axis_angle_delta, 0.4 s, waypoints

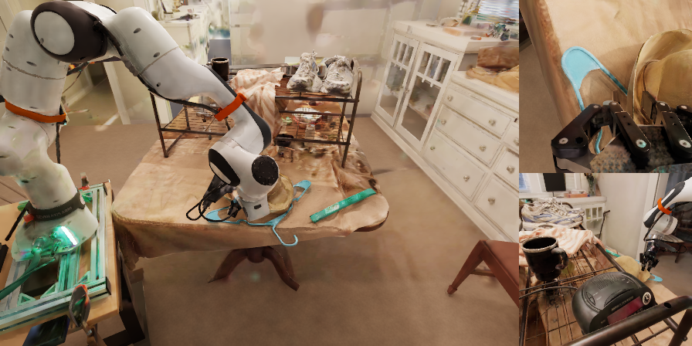R 497 -125 61, -1 64 -77, 68 57 46, 37. Camera 270 -804 675, 35 74 -57, 91 -42 0

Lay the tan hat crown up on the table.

position: -0.1 0.2 -0.4; rotation: -0.91 -0.41 -0.07 1.3; gripper: 3.8
